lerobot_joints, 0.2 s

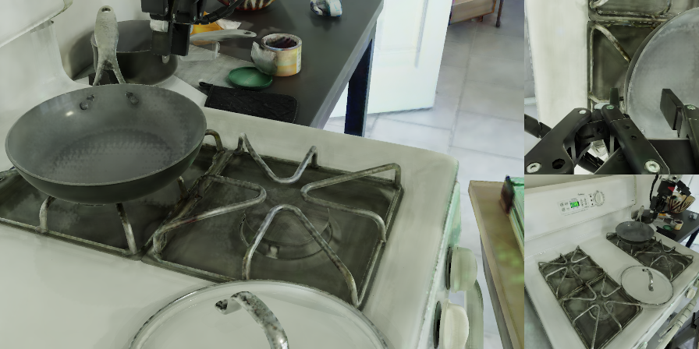R joints 4 10 -33 -119 32 118 -34, 519 -177 130, 9 36 -93, 21 90 37, 44. Camera 339 510 434, 9 -82 -57, -99 -11 0
{"j1.pos": 4.4, "j2.pos": 9.6, "j3.pos": -33.1, "j4.pos": -119.4, "j5.pos": 32.4, "j6.pos": 118.5, "j7.pos": -33.9, "grip.pos": 50}

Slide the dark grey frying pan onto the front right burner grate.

{"j1.pos": 3.1, "j2.pos": 13.6, "j3.pos": -33.0, "j4.pos": -114.7, "j5.pos": 34.5, "j6.pos": 115.2, "j7.pos": -35.6, "grip.pos": 50}
